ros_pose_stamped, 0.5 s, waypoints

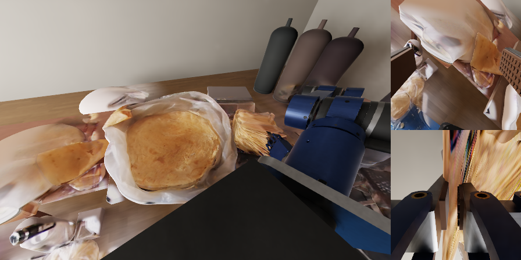R 194 -582 172, 77 -58 -25, -10 28 -95, 6. L 322 531 399, 77 1 -64, 33 -86 39, 75. Base. Head -32 44. Camera 9 -31 646, 60 -39 -70, -53 -85 1
right_pose: {position: {x: 0.1944, y: -0.5822, z: 0.1716}, orientation: {x: -0.295, y: 0.734, z: -0.523, w: 0.317}}
right_gripper: {position: 0.0063}
left_pose: {position: {x: 0.3220, y: 0.5310, z: 0.3985}, orientation: {x: 0.871, y: 0.244, z: 0.412, w: 0.111}}
left_gripper: {position: 0.0754}
base: {forward: 0.0000, left: 0.0000, turn_left: 0.000}
head: {pan: -0.559, tilt: 0.761}

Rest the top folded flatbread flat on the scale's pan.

right_pose: {position: {x: 0.1962, y: -0.5853, z: 0.2075}, orientation: {x: -0.298, y: 0.732, z: -0.525, w: 0.315}}
right_gripper: {position: 0.0000}
left_pose: {position: {x: 0.3220, y: 0.5309, z: 0.3983}, orientation: {x: 0.871, y: 0.244, z: 0.411, w: 0.111}}
head: {pan: -0.556, tilt: 0.760}
